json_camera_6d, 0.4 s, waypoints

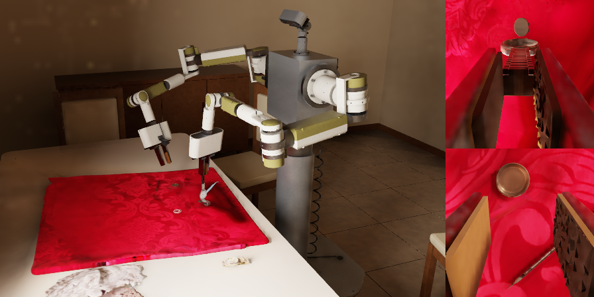R -250 57 2061, 33 94 6, -64 27 -72, 30. L -77 90 1865, -10 90 43, 71 -24 67, 14. Camera 867, 0 -94 -34
{"right": {"position": [-0.250, 0.057, 2.061], "rotation": [0.694, -0.199, -0.692, -0.641, 0.269, -0.719], "gripper": 0.030}, "left": {"position": [-0.077, 0.090, 1.865], "rotation": [-0.700, -0.373, 0.609, 0.706, -0.240, 0.666], "gripper": 0.014}}

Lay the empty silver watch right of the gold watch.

{"right": {"position": [-0.250, 0.057, 2.061], "rotation": [0.694, -0.197, -0.693, -0.641, 0.269, -0.719], "gripper": 0.030}, "left": {"position": [-0.074, 0.074, 1.851], "rotation": [-0.701, -0.372, 0.608, 0.705, -0.240, 0.667], "gripper": 0.000}}
